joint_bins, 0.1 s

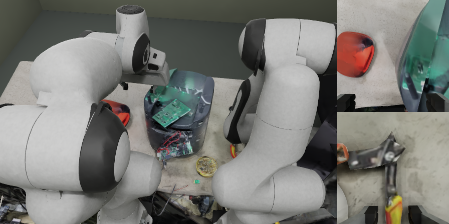R joints 4 22 -13 -158 -15 179 -26, 358 -245 14, -2 -8 -100, 98 -22 0, 34. L joints -1 -37 0 -159 0 121 46, 329 181 303, -1 0 -100, -4 -100 0, 78. Camera -315 5 971, 64 8 -77, 12 -99 0

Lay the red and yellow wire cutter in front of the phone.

128 128 128 128 128 128 128 95 128 128 128 128 128 128 128 255
